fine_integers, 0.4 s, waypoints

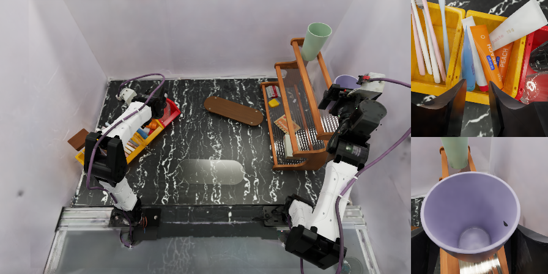R 301 -411 388, 97 -23 -3, -23 -97 0, 72. L 382 306 150, 40 70 -59, 89 -46 5, 26. Camera -176 2 947, 50 2 -86, 0 -100 -2
30081,-41139,38808,21334,-2531,20690,7217,38170,30580,14976,-20922,-13143,-11032,2566

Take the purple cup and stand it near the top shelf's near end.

30143,-41623,37515,21487,-2693,20271,3124,37538,32051,14591,-20314,-12682,-10776,2642
